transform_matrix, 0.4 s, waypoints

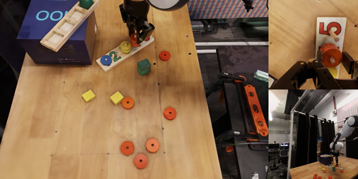R 565 -125 45, 0 0 -100, -70 71 0, 36. Camera 530 328 552, 4 -45 -89, -100 -9 0
matrix: -0.714 -0.700 -0.001 0.565 -0.700 0.714 -0.001 -0.125 0.001 -0.001 -1.000 0.045; gripper: 0.036

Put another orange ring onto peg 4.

matrix: -0.711 -0.703 0.000 0.565 -0.703 0.711 0.000 -0.125 0.000 0.000 -1.000 0.045; gripper: 0.060
